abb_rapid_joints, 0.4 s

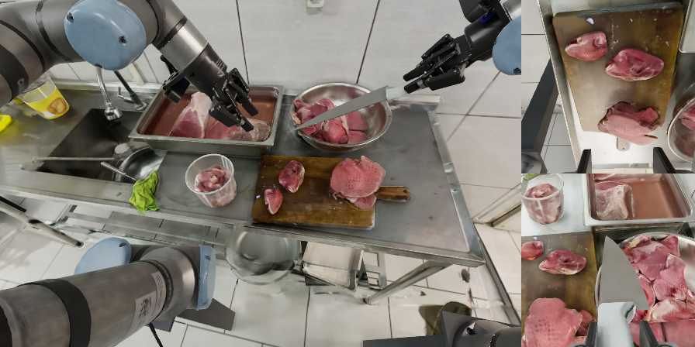R joints -70 -87 -110 -51 126 -61, 486 -185 572, 8 65 -75, 100 -7 5, 36. L joints -81 -68 -116 -92 58 280, 346 161 559, 0 -53 -85, 100 0 0, 51. Camera -51 21 919, 56 19 -81, 20 -98 -10
T_ROB_R: MoveAbsJ [-70.1,-87.1,-110.3,-51.2,125.8,-60.8], vmax, fine, tool0;
T_ROB_R: g_MoveTo 35.6;
T_ROB_L: MoveAbsJ [-81.4,-67.5,-116.3,-91.5,58.2,279.7], vmax, fine, tool0;
T_ROB_L: g_MoveTo 50.8;

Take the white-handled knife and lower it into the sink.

T_ROB_R: MoveAbsJ [-52.7,-92.3,-117.1,-24.4,122.2,-41.2], vmax, fine, tool0;
T_ROB_R: g_MoveTo 0.3;
T_ROB_L: g_MoveTo 51.3;
